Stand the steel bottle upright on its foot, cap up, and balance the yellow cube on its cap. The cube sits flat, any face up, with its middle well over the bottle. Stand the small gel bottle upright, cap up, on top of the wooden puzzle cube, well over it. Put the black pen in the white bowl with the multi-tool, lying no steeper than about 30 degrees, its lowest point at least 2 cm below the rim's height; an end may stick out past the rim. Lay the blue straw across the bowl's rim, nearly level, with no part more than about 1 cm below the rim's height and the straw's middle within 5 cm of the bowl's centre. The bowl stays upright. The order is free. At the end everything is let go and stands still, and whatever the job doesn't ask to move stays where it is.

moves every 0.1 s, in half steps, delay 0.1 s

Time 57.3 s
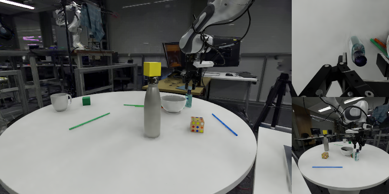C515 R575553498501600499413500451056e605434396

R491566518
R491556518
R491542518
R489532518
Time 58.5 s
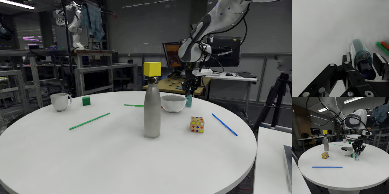C515 R574563499501600500413500451032e603439400

R493510512500500502468
R496510510500500502469
R498510508500500502469
R500510504500500500469
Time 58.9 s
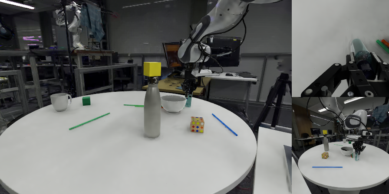C515 R574563500500600500412500452031e603439400

R500510502
R500510502
R500510502
R500510502
R502486500500502500490
R502462500500504500490
R500420492500512500490
R501378482498518500490
R499358442498528500490
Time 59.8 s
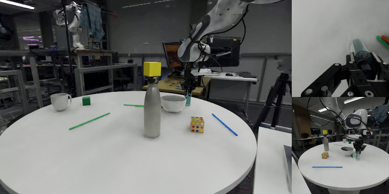C515 R573560502499600501412500453031e604438399

R498350406496534498490
R502388408496526498490
R505424390496524496490
R511452384496524494490
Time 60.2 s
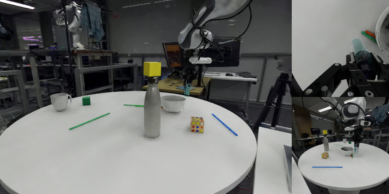C515 R569542495497600502406498465031e606429390

R513466374496524494490
R516472399498518494490
R516470399500518494490
R516470397502520494490
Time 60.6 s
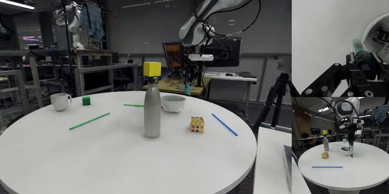C515 R567540482498600499404497474031e608423382

R515470385502524494490
R514472405502518494490
R514470401502518496490
R514470397502520496490
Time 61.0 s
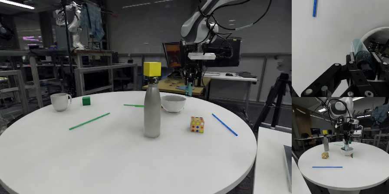C515 R566539472498600499402498481031e610419376

R513472386502522496490
R514476405504516496490
R512474400504516496490
R513474394504518496490
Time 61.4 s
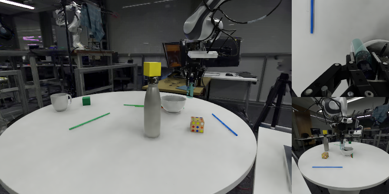C515 R565537460499600499400498490031e614415367

R509474384502522496490
R510478404502518496490
R510480402504518496490
R512484398504518496490
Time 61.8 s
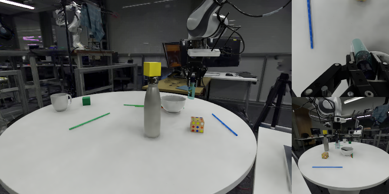C515 R563535450499600498400499498031e618413361

R511488386504520496490
R512490406504516498490
R512498406504516498490
R512506404504518498490
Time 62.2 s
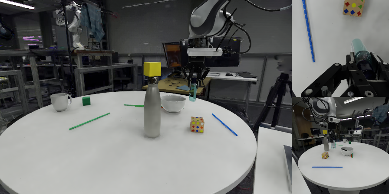C515 R562535438499600499400499506031e622411354

R512514398502518496490
R512510414504514496490
R513514425504512498490
R515516435504510498490
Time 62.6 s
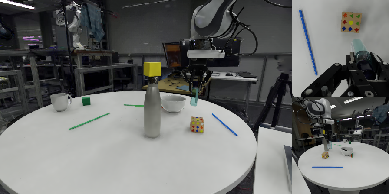C515 R560538428499600498401499513031e624410350

R517520441504510498490
R516518445502508498490
R516510457502506498490
R514508463502506498490
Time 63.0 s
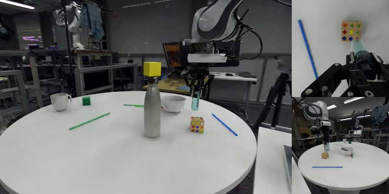C515 R560541422499600499401499517031e625410348

R514506465502506498490
R512508464502506498490
R511506466
R511506468
